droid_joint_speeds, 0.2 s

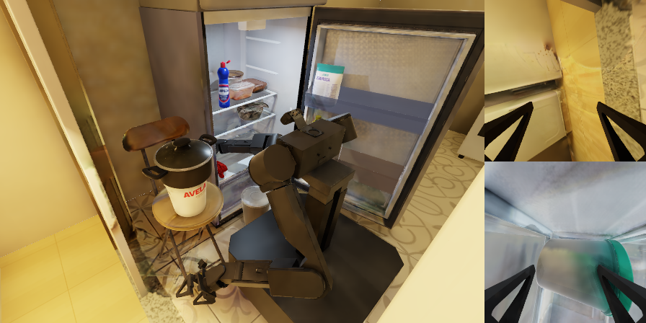R joints -57 -7 43 -24 60 2 -6, 724 52 429, 84 48 -27, 23 14 96, 99. L joints -46 -9 35 102 -41 -4 -31, 40 558 298, 32 80 -50, -19 -47 -86, 99. Camera -443 701 1224, 63 -53 -56, -64 -77 0

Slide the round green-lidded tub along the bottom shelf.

[-0.03, 0.00, -0.01, 0.05, 0.00, -0.05, 0.03, 0.00, 0.00, 0.00, 0.00, 0.00, 0.00, 0.00, 0.00, 0.00]
